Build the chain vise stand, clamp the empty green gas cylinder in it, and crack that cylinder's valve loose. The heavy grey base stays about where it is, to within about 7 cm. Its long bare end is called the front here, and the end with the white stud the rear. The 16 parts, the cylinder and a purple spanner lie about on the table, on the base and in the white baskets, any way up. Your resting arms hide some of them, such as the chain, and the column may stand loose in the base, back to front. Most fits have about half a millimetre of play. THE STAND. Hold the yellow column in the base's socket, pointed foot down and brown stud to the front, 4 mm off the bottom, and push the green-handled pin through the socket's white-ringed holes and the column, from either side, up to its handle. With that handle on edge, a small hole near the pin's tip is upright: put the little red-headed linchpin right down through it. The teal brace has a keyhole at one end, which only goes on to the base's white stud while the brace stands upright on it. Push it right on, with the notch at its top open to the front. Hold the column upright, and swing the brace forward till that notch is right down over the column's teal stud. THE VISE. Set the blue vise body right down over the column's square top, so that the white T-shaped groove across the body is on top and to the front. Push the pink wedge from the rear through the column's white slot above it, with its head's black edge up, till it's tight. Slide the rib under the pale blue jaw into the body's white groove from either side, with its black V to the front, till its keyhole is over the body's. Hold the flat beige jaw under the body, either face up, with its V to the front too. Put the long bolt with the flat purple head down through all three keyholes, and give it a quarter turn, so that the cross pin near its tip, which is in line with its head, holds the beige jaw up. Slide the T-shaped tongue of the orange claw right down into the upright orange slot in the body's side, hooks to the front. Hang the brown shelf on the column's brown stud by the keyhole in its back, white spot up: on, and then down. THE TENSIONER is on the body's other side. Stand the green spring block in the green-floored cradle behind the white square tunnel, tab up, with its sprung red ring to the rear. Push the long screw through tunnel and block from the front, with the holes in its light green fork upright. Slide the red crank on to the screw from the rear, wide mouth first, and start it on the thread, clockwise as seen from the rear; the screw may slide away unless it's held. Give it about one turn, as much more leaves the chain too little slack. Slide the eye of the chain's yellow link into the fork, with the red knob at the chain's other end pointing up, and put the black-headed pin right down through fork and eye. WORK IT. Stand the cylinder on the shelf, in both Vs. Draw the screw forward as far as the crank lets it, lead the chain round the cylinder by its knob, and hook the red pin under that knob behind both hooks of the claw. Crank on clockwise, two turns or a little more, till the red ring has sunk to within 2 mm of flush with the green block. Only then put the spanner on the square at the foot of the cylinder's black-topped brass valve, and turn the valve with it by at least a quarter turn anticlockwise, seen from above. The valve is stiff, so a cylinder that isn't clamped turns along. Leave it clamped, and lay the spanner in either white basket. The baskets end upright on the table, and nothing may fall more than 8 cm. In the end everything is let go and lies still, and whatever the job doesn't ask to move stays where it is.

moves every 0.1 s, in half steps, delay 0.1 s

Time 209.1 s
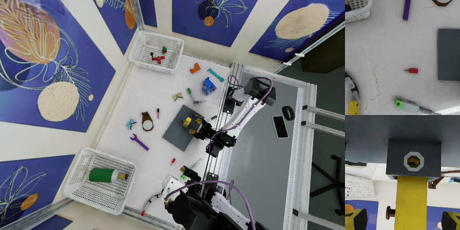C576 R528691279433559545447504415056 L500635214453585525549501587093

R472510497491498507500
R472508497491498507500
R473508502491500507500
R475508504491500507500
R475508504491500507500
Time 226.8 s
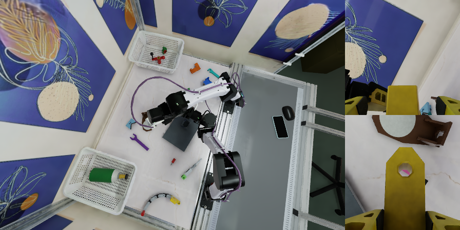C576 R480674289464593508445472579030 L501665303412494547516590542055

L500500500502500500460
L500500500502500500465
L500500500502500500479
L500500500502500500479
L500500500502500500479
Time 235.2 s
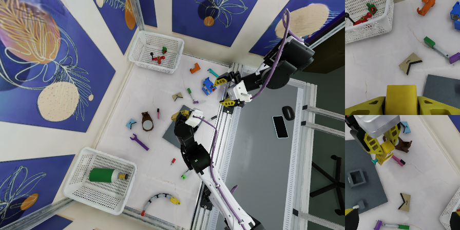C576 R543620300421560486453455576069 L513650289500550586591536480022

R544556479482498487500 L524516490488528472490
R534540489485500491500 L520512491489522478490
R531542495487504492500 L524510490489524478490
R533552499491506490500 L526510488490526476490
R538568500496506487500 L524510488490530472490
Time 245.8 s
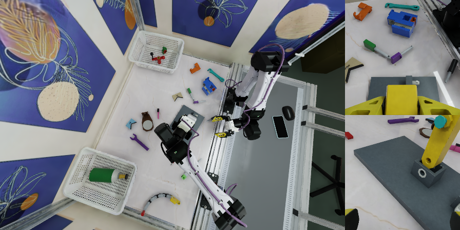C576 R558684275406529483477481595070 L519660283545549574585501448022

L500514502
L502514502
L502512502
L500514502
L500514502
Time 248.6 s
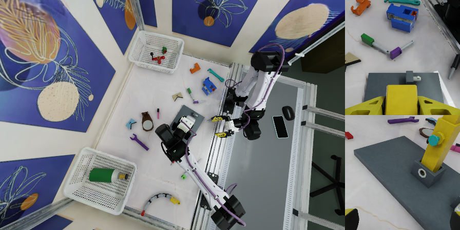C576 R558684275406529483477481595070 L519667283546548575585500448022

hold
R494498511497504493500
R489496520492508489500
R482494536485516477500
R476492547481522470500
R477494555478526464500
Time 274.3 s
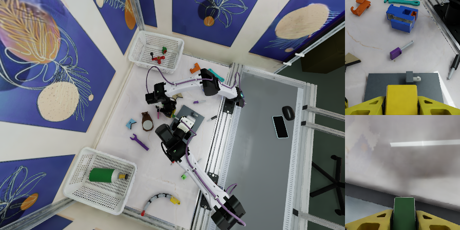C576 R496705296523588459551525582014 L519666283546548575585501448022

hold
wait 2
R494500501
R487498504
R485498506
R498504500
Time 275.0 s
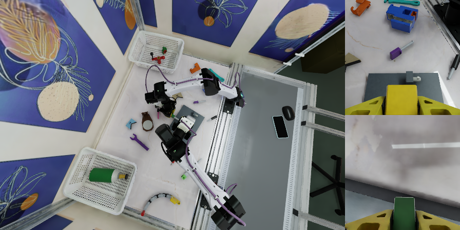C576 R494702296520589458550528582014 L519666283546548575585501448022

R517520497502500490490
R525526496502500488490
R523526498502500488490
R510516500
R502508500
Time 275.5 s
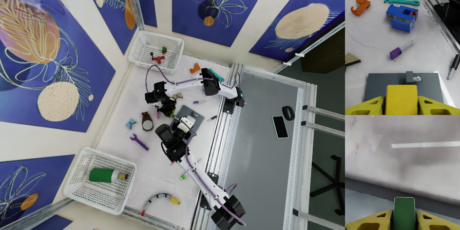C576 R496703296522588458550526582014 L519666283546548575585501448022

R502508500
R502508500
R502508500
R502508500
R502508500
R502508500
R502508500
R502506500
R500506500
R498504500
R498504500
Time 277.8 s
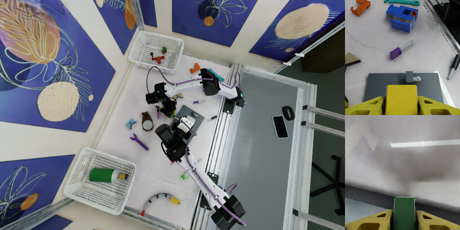C576 R497706296523588459552525582014 L519666283546548575585501448022

R507486493
R509486493
R510484491
R509482493
R509480493
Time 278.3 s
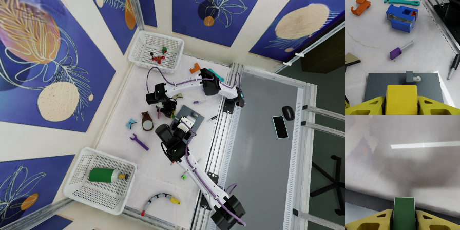C576 R496707296522589459551525582014 L519666283546548575585501448022

R509482493
R509488495
R511494498
R511498498
R511498498
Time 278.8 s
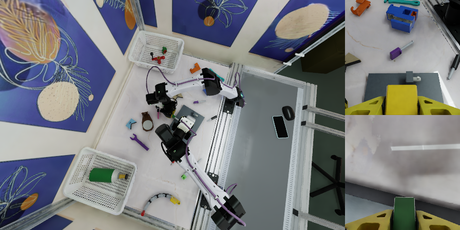C576 R496705296520589460550526583014 L519666283546548575585501448022

R511498498
R511498498
R509498497
R509498497
R509498497
R509498497
R509498497
R509498497
R509498497
R502498502
R497498504
R493498507
R489500508
R485506506
R491506503
R491506503
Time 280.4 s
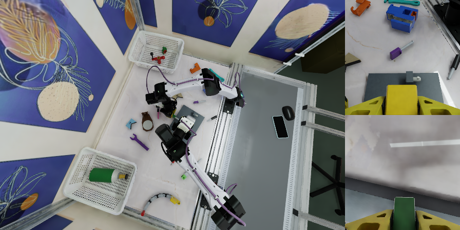C576 R497703296523589460551524582014 L519666283546548575585501448022

R491506503
R491506503
R491506503
R491506503
R491506503
R491506503
R491506503
R487506506
R483506507
R481504507
R488504502
R496506499
R500512498
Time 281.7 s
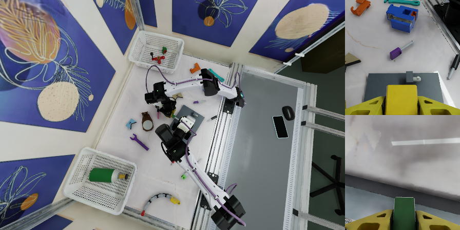C576 R496702296524587457552526582014 L519666283546548575585501448022

R500514502506498503490
R498512502507496505490
R498510502509496506490
R498512502509496506490
R498512502509496506490
R498510502509496506490
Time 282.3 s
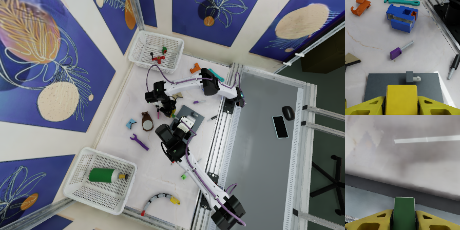C576 R496703296524586455553527580014 L519666283546548575585501448022

R498510502507496505490
R498506502507496505490
R498504502507496505490
R498504502507496505490
R496504501507496505490
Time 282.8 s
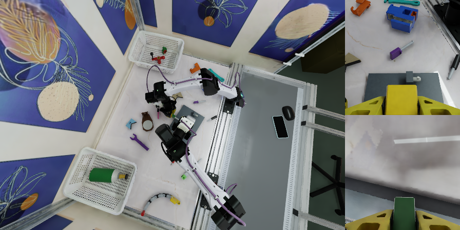C576 R497704296524586456553526581014 L519666283546548575585501448022

R494500501507496505490
R485496508505500509490
R480496513502502511490
R480496513502502511490
R473496514502502511490
R471496514503500509490
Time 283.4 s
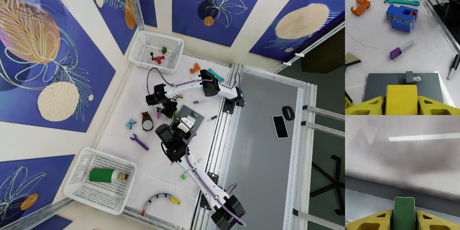C576 R499705295527587459551524583014 L519666283546548575585501448022

R469496513503500509490
R483500505
R506512499
R517520497499502492490
R514518498499502492490
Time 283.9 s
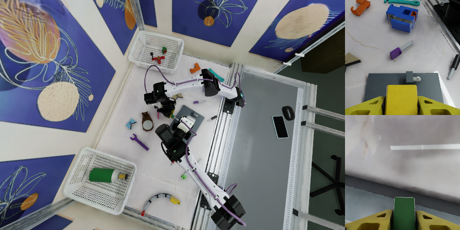C576 R495702296522589460549525584014 L519666283546548575585501448022

R502508498
R496504499
R496504499
R496504499
R496504499
R496504499
R498504498
R498504498
R500504498
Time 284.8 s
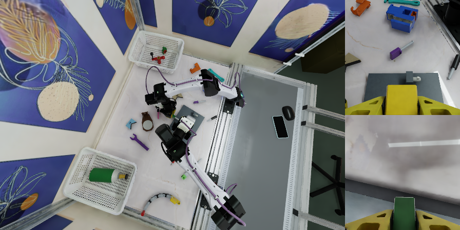C576 R497704296524589461550523583014 L519666283546548575585501448022

hold
hold
R503500494
R505500493
R507500493
R507500495
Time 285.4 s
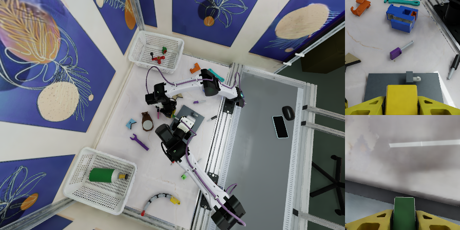C576 R497704296523589460551524583014 L519666283546548575585501448022

R507500495
R507502495
R507502495
R507502495
R507502495
R507502495
R507502495
R507502495
R507502495
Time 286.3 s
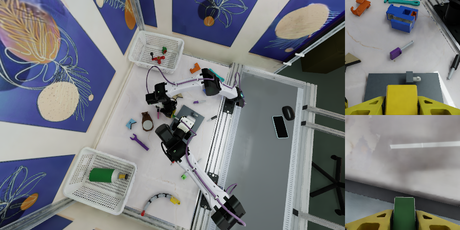C576 R497704296522589460551525583014 L519666283546548575585501448022

R500500500
R495500503
R491500507
R487498508
R495506507
R507516505501500492490
R513526506502500490490
R511524506502500490490
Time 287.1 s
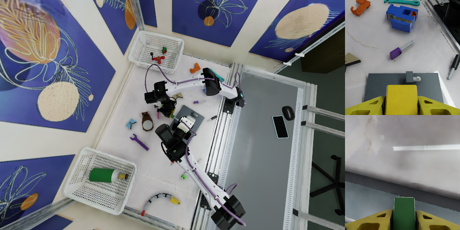C576 R495701295520589459550527582014 L519666283546548575585501448022

R505518505501498494490
R501514506
R501514506
R501514506
R501514504
R501514504
R501514504
R501510504
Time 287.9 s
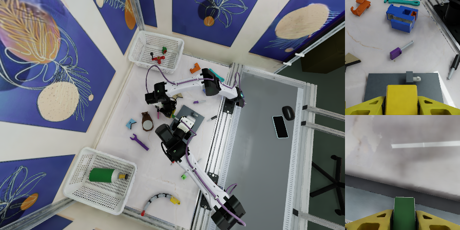C576 R496703296522589459551525582014 L519666283546548575585501448022

R501504504
hold
R498496502
R496496501
hold
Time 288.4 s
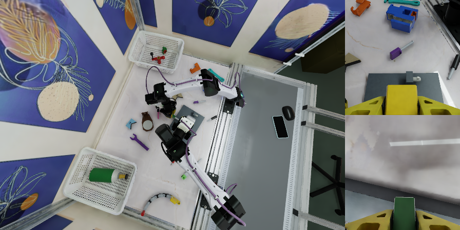C576 R497704296524588459550525583014 L519666283546548575585501448022

hold
hold
hold
R495504505
R490504509
R489504508
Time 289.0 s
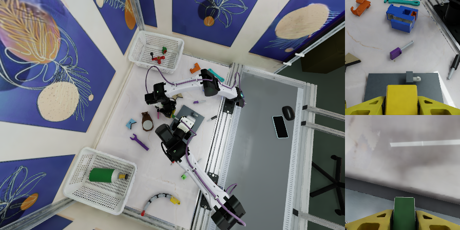C576 R496703296523588459550525583014 L519666283546548575585501448022

R497502504
R508500501
R512498500
R512500500
R504494501
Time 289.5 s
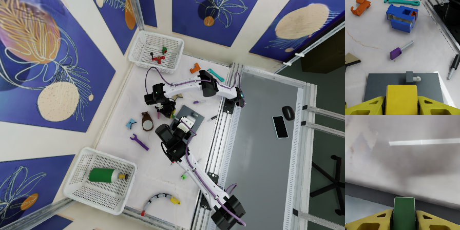C576 R496705296525588459550524583014 L519666283546548575585501448022

R500488500
R500486500
R500486500
R498484500
R498486502
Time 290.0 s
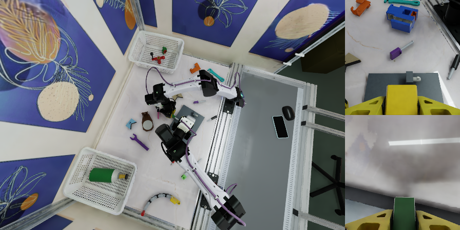C576 R496706296525588459551524583014 L519666283546548575585501448022

R498486500
R498486500
R498488500
R498490500
R500496500
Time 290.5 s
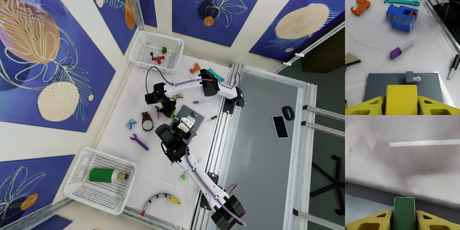C576 R496704296524588459550525583014 L519666283546548575585501448022

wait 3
R495500503
R489498506
R487498508
R493500503
R506512499
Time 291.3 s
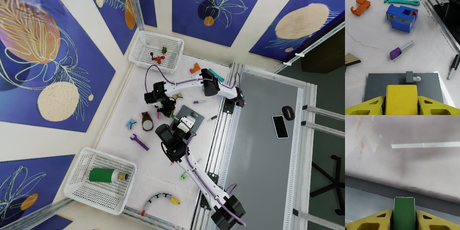C576 R495702296521589459550526583014 L519666283546548575585501448022

R515518496501500494490
R512516500
R502508500
R492500499
R492500499
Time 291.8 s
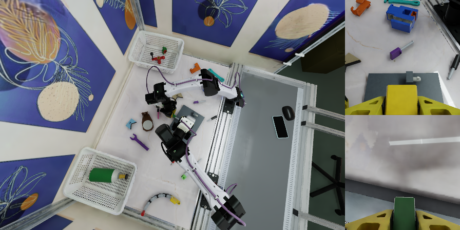C576 R497704296525588459551524582014 L519666283546548575585501448022

R492500499
R492500499
R494500499
R496502499
R496502499
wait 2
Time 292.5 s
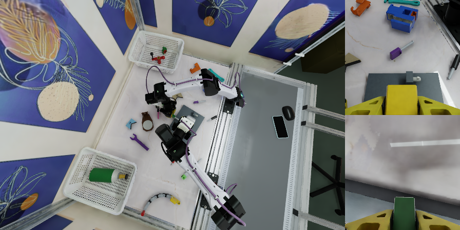C576 R496704296523588459551525582014 L519666283546548575585501448022

R500500498
R505500497
R507500495
R509500495
R507498493
R507498493
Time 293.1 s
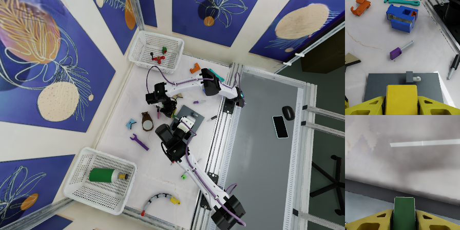C576 R497704296523588459551525582014 L519666283546548575585501448022

R505498493
R505498495
R503500494
R503500496
R503500496
R503500496
R503500496
R503500496
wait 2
R507500497501498496490
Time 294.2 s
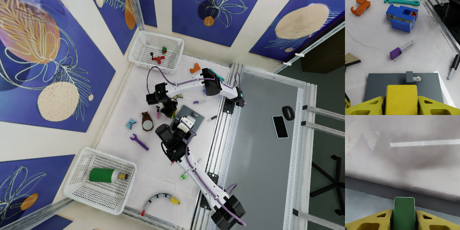C576 R498704295523588459551525583014 L519666283546548575585501448022

R513498494499498494490
R517498493499498492490
R522498491500498490490
R526498490500498488490
R530498489500500488490
R528498490500500488490
R528496488500500490490
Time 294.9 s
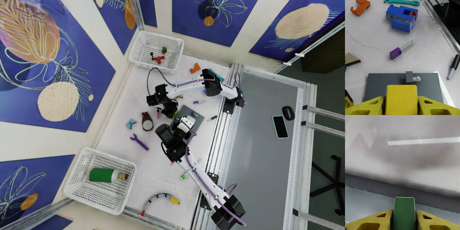C576 R499704294525589461550523583014 L519666283546548575585500448022

R535496485502500488490
R535496485502500488490
R535498485503498484490
R528496490502500486490
R526496492504502487490
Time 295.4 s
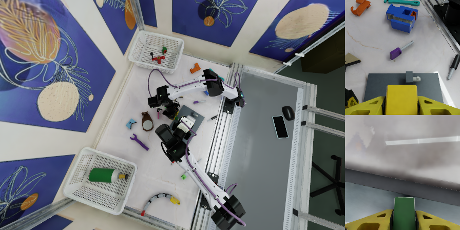C576 R502704293526589463550521584014 L519666283546548575585500448022

R528496492505502485490
R528496490505502485490
R528496490507502485490
R530496489507500485490
R533496487507500485490
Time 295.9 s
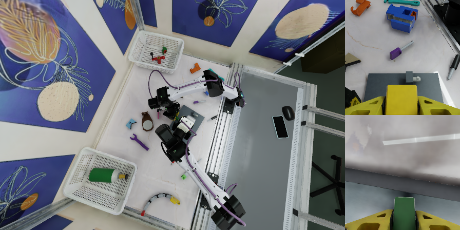C576 R503704292527590465551518584014 L519666283546548575585500448022

R533496487507500485490
R530496489507500485490
R530496489507500485490
R530496489507500485490
R530496489507500483490
